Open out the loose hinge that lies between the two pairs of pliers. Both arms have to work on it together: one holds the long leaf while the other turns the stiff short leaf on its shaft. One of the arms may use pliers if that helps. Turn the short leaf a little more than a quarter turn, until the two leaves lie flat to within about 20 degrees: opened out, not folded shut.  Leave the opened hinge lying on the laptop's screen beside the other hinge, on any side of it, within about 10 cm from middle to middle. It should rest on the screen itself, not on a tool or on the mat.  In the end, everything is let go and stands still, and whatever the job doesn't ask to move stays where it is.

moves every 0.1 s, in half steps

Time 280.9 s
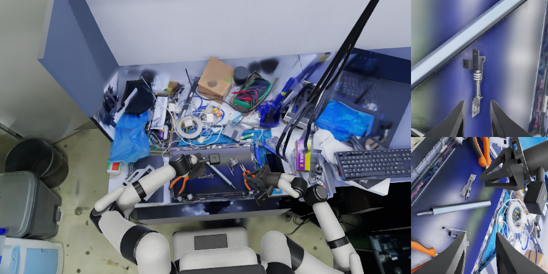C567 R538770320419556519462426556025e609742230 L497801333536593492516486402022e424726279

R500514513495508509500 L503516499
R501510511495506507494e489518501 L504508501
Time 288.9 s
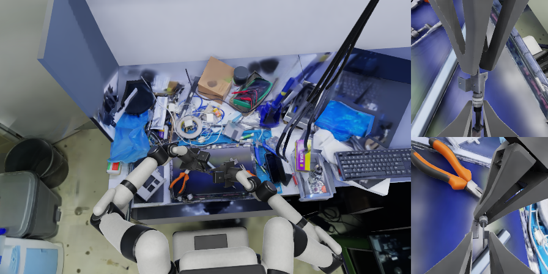C567 R504791334419552526501457590014e599754250 L498796335561571466463488408009e423730278

R499502502
R498502499500498500486
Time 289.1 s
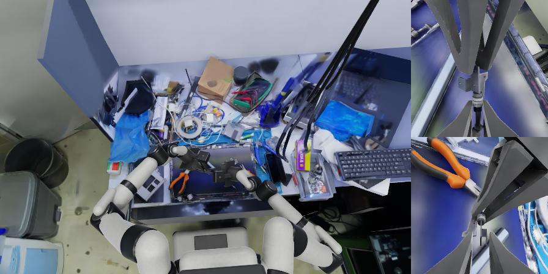C567 R504791334419553526501457590008e599753251 L498796335561571466463488408009e423730278

R498500499500498500486
R496498499
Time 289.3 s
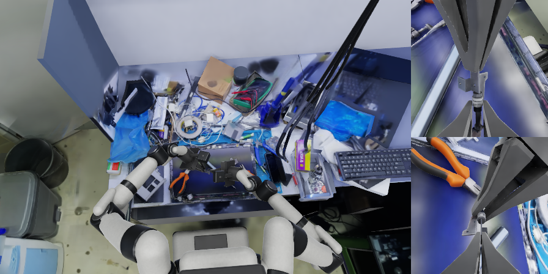C567 R504791334419553526501457590001e599753251 L498796335561571466463488408009e423730278

R497500497
R497500497
hold
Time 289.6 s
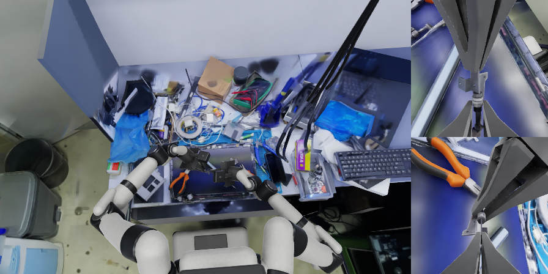C567 R504791334419553526501457590001e599753251 L498796335561571466463488408009e423730278

R496500499514490496499
R498498499526482492499
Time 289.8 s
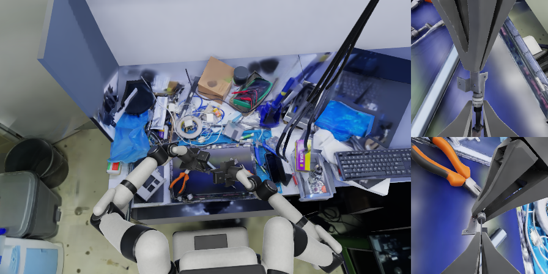C567 R504791334419553526496451587001e599753251 L498796335561571466463487408009e423730278

R498498499543470485499
R498498499557462482499
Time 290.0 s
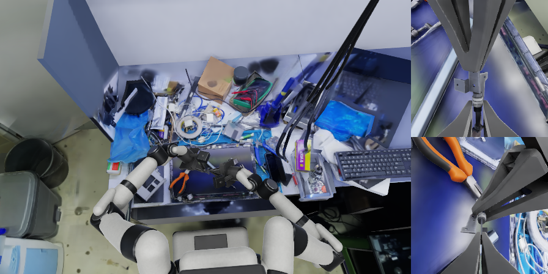C567 R504791334419553526483437575001e600752253 L498796335561571466463487408009e423730278

R496496499564456480499
R498498499569454479499
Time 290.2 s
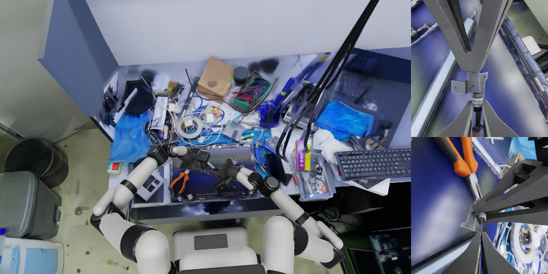C567 R504791334419553525466423554001e600751255 L498796335561571465463487408009e423730278

R498498499569454477499
R497498501569454477499
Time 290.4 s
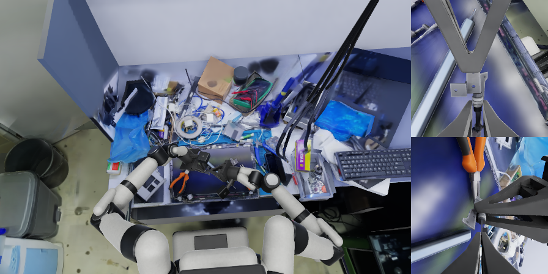C567 R504791334419553525452416525001e599751257 L498796334561571465462487408009e423730278

R497498501569454477499
R499498502571454478499
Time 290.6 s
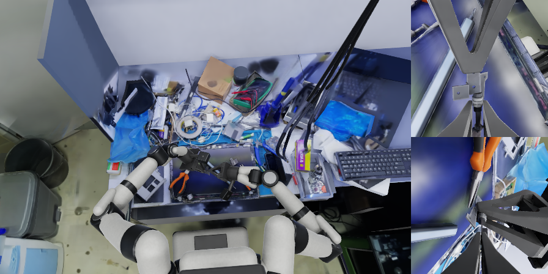C567 R504790334419553525444417494001e598751259 L498796334561571465462487408009e423730278

R499498502564458480499
R500500500557462482499e484516503
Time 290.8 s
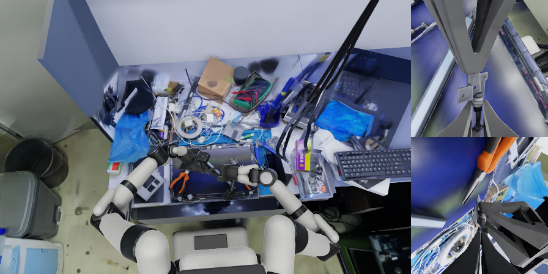C567 R503790334419553525441426468001e597752260 L497796335561571465463487408009e423730278

R501498503545470486499e489510501
R500500500533478490499
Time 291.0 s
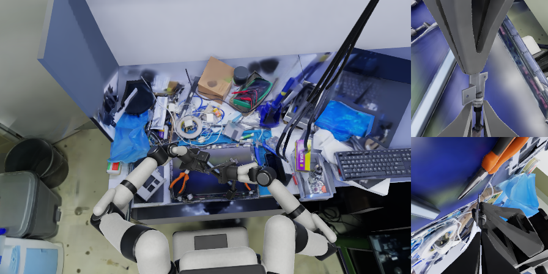C567 R503790334419553525442434451001e596753260 L497796335561571465463487408009e423730278

R500500500517490495499
hold
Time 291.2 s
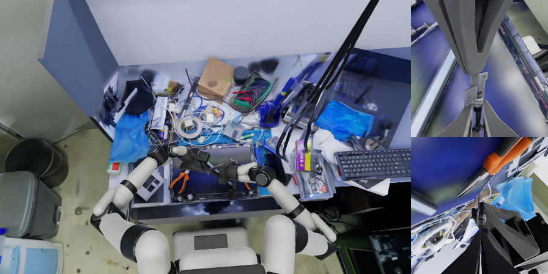C567 R503790334419553525443437447001e596753261 L497796335561571465463487408009e423730278

hold
hold
R500502500500500500516
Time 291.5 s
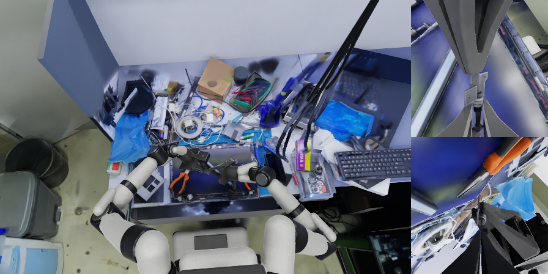C567 R503790334419553525443437447002e596753261 L497796335561571465463487408009e423730278

R500502500500500500516
R500500500500500500511
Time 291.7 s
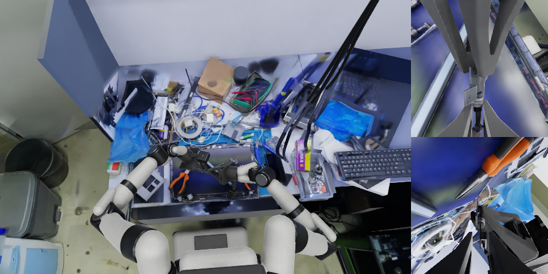C567 R503790334419553524443437447015e596753261 L497796335561571465463487408009e423730278

hold
R501498503
hold
R515490499498502499500
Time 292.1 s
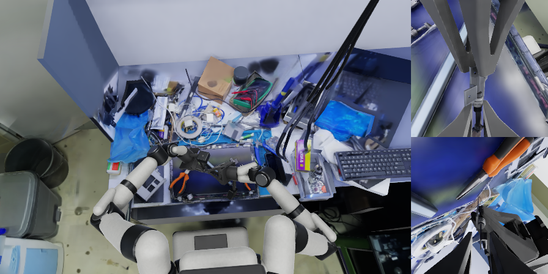C567 R503790334419553524443437447015e596753260 L497796335561571465463487408009e423730278

R528482493496504501500
R547472487493508502500 L506500502501496503491
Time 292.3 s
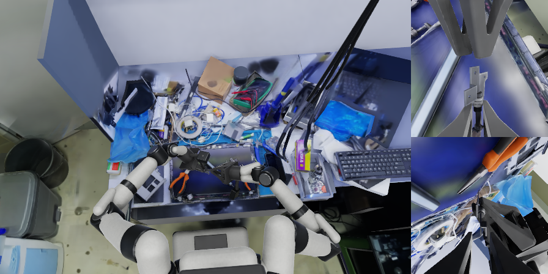C567 R507787333419552525443436449015e599750259 L498796335561572466463488408009e423729278

R557474475486508504500 L510502508502492505491
R550484477487508502500 L507502509501494504491
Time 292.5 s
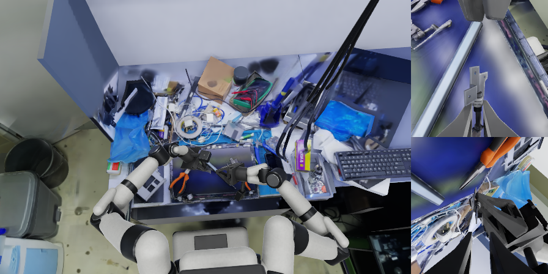C567 R513784332418552525443432454015e603747256 L499796336561572468466488407009e423729278

R551488475487508502500 L510504514501492511491
R557482471483510505500 L520504522501486515491
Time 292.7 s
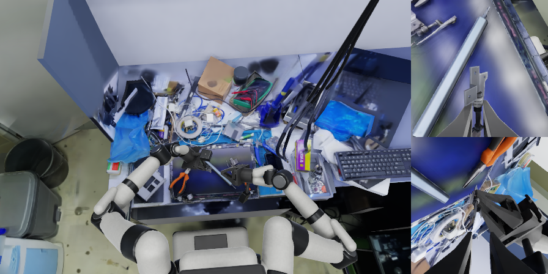C567 R518782330418552526442429459015e607742254 L500796338559575470471486405009e424729279

R552488473485508501500 L520500522504488512491
R547490468485508501500 L525498526504488514491
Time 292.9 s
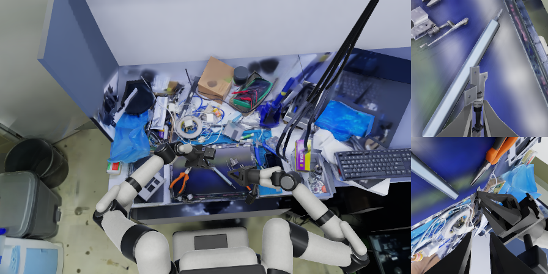C567 R524780328419553527441428465015e612735251 L502796340558577474476485404009e425729281

R552482465482510504500 L525504532504482520491
R545490467482506504500 L528502529503484516491
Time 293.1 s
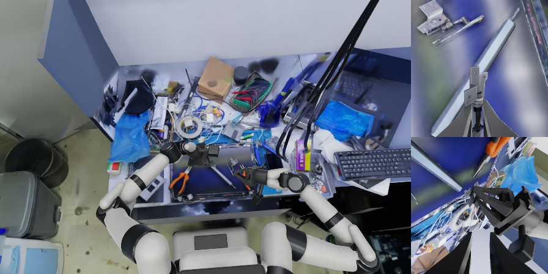C567 R530776327420553528440426469015e614731248 L505797343554581478483485403009e428728283

R530504462482504504500 L531502534504482518491
R531502464481506506500e484548444 L532506541504476525491
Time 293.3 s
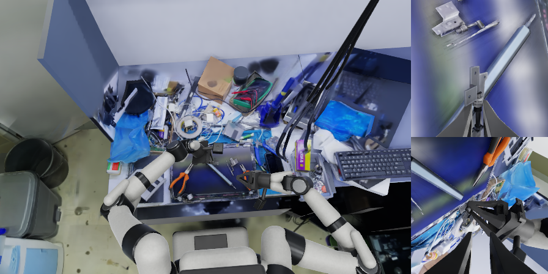C567 R532776323419553525441423475015e614733244 L507797346550585483492485402009e431728286

R525498488492506504500 L542504544505474527491
R510502497 L544500545506474525491
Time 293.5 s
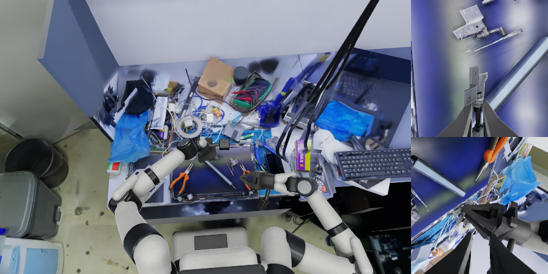C567 R535775323419552526442422477015e613736240 L511798350543590489504486401009e437728290

R502504494 L536518538505478521491
R501502496 L526532528503484516491
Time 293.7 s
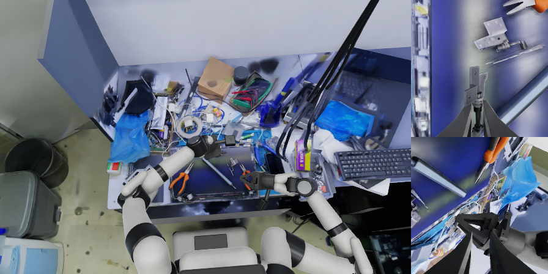C567 R535775322419553526442422477015e613736240 L515799354538592493511488401009e443729293

R499504496 L517536519500488513491
R499504496 L511528510499492508491
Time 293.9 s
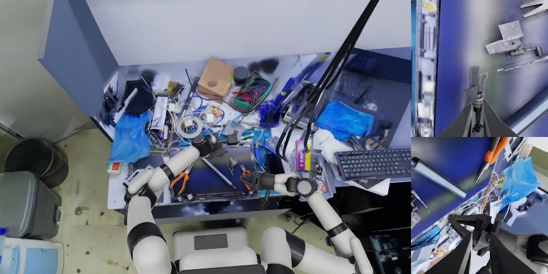C567 R535776322419553526442422477015e613736240 L516802356535594495516489402009e448730294

L507524505
L499526502
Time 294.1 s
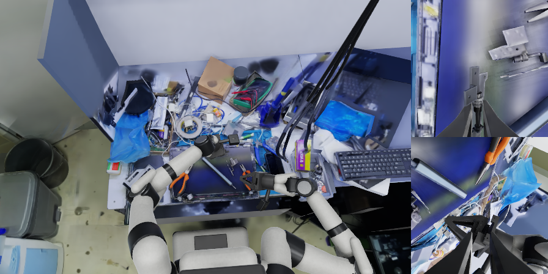C567 R535776322419553526442422477015e612736240 L517804357534594495517489402009e449731294

Re494514498 L494528500
Re492514497 L496522499
